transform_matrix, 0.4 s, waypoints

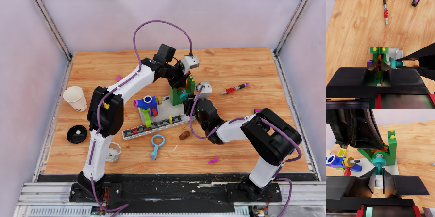R 370 -64 100, 91 34 -24, 28 -92 -26, 17. L 441 -55 130, 23 -72 -66, -95 -30 -1, 8. Camera -179 3 955, 51 4 -86, 1 -100 -4
right matrix: 0.311 0.280 0.908 0.370 -0.167 -0.925 0.343 -0.064 0.936 -0.258 -0.241 0.100; gripper: 0.017
left matrix: 0.194 -0.953 0.231 0.441 -0.628 -0.302 -0.717 -0.055 0.754 -0.006 -0.657 0.130; gripper: 0.008

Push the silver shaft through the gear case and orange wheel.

right matrix: 0.313 0.288 0.905 0.373 -0.173 -0.920 0.352 -0.063 0.934 -0.267 -0.238 0.102; gripper: 0.000
left matrix: 0.193 -0.954 0.229 0.441 -0.620 -0.300 -0.725 -0.054 0.760 -0.002 -0.650 0.130; gripper: 0.000
